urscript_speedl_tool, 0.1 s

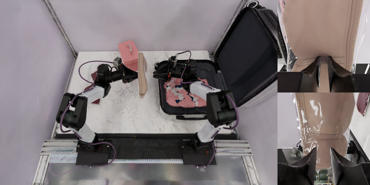R 79 696 520, -97 0 26, 0 100 -1, 28. L -25 699 517, 94 1 35, 0 -100 2, 13. Camera 960, -2 87 50, 100 2 0

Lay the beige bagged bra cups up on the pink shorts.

speedl(in_tool([0.008, 0.013, 0.050, 0.00, 0.00, 0.00]), a=5) # right
rq_move(174) # right
speedl(in_tool([0.000, 0.000, 0.000, 0.00, 0.00, 0.00]), a=5) # left
rq_move(255) # left
